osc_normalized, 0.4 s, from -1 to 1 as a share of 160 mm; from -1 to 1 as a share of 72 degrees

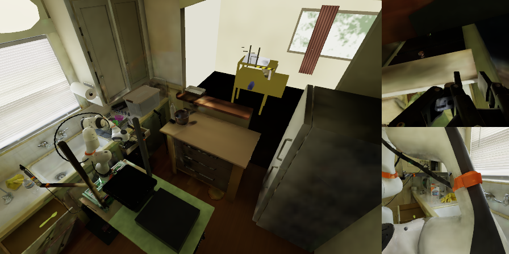R 143 -425 123, 23 -11 -97, 24 97 -6, 28. Camera -1320 489 1755, 39 -66 -64, -86 -51 0

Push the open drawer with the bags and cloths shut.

[0.108, -0.057, -0.233, 0.001, -0.043, -0.005, 0.37]
